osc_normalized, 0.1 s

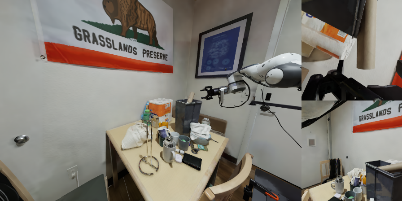R 654 -413 407, 83 49 -27, 3 44 90, 88. Camera 259 574 533, 77 -60 -21, -62 -79 1

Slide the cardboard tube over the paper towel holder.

[0.011, 0.005, 0.006, 0.008, -0.013, -0.008, -0.99]
